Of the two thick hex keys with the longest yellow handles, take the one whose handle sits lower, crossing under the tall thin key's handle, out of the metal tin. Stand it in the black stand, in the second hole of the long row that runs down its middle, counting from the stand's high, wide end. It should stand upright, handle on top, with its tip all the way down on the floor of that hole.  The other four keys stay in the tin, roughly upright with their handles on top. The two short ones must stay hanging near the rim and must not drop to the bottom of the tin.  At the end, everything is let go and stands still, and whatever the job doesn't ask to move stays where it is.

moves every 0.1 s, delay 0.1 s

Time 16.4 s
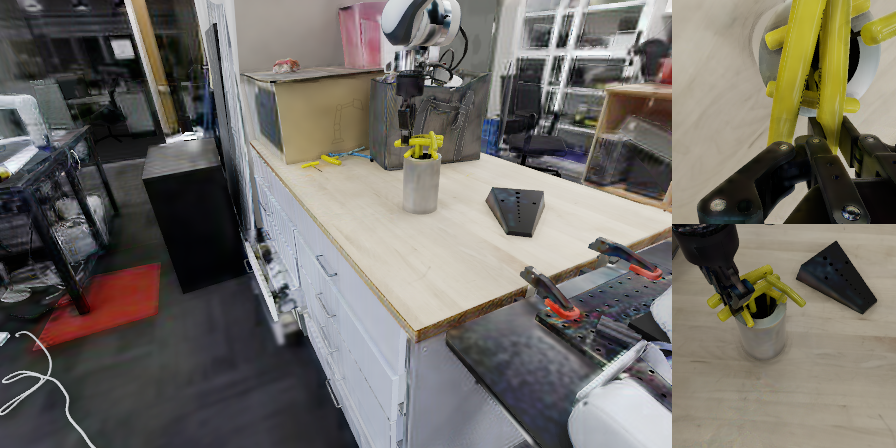C528 R544566483494599488461486409017e595457390

R499498500
R500498499
R501499499
R502500498
R502500498
R502500498
R501500498
R501500498
R501500498
R501500498
R502496498
R502493498500499500490
R501493497500497500490
R501493497500495500490
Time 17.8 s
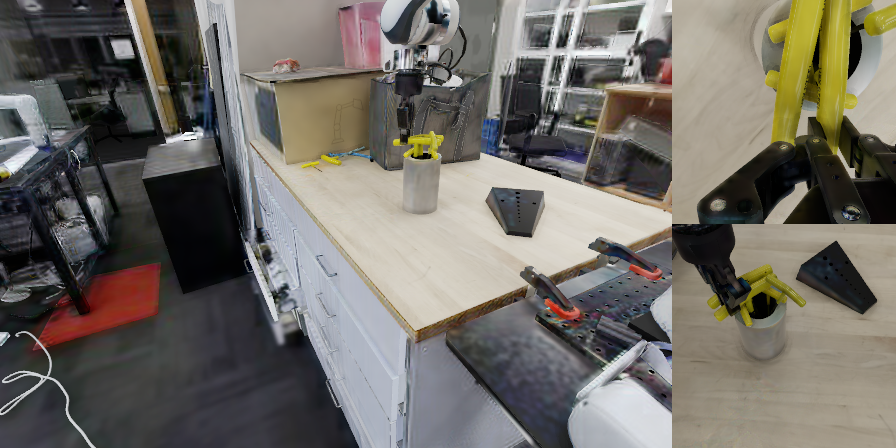C528 R543566484494599488462486409017e595458390

R501493497500493501490
R500494497501493501490
R501495497501493501490
R501495497500494500490
R501496497500495500490
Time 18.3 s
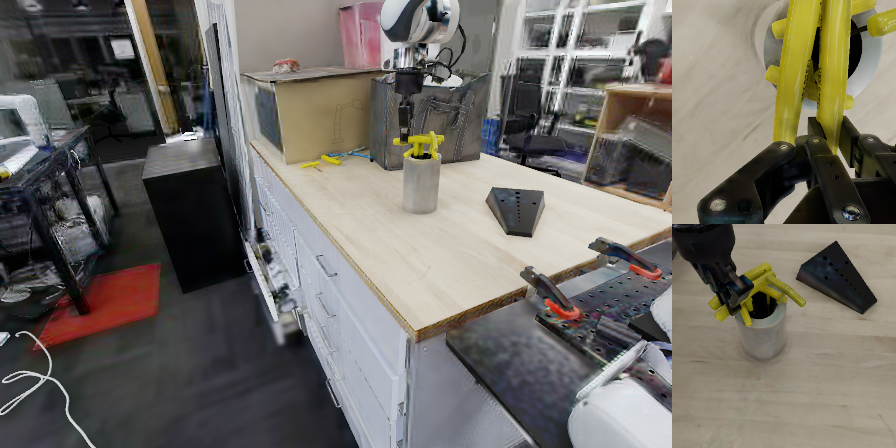C528 R543565483493599487469486406017e595457390

R501496497500497500490
R501496498
R501496498
R501496498
R501496498
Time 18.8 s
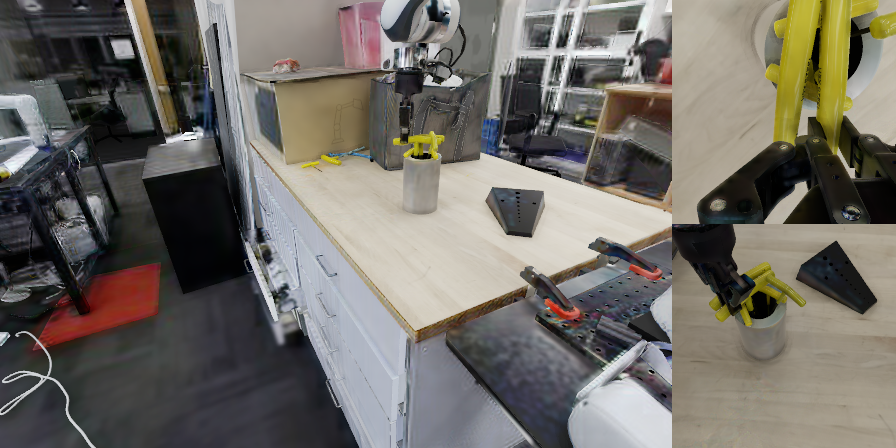C528 R543565483493599487472486405017e595457390

R501497498
R501498498
hold
R501501499
R501501500
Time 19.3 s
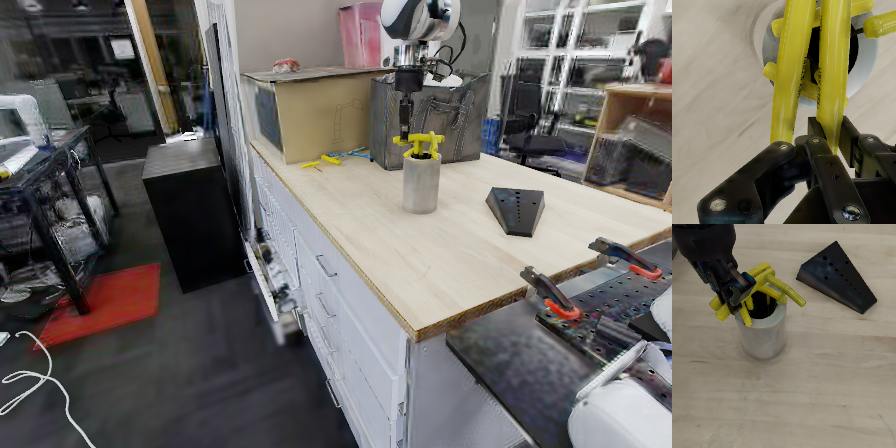C528 R543563483493599487472486405017e596456389

R501501500
R501501501
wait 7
R500493502
R500486503
R500473502500500499490
R500462500
R499446497499500498490
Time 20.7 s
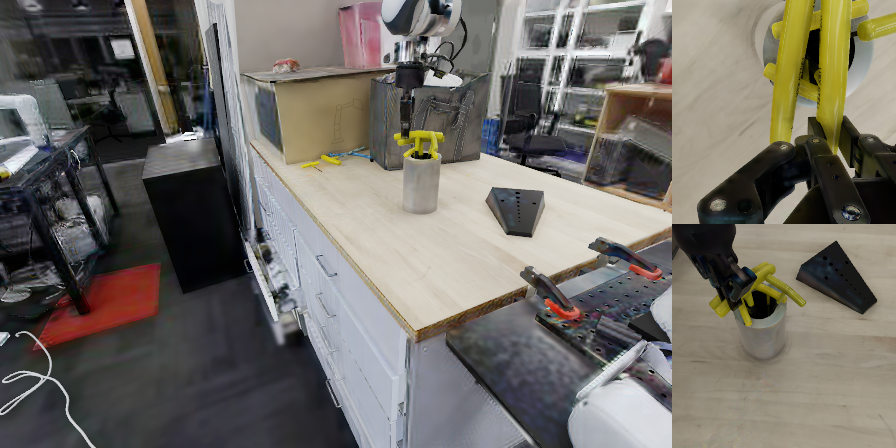C528 R543560483494599487473486405017e596455388

R498434494500501497490
R498426493502501497490
R498423492504501497490
R498424493504500498490
R497425493503499498490
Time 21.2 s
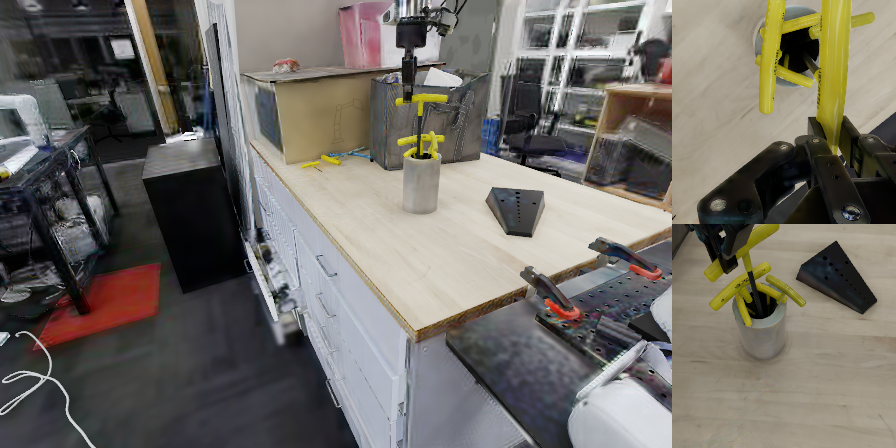C528 R544535481496599490472489405017e598448382

R499427493502494499490
R501429494501490499490
R508441493501482500490
R515453492501476500490
R525471489501473501490
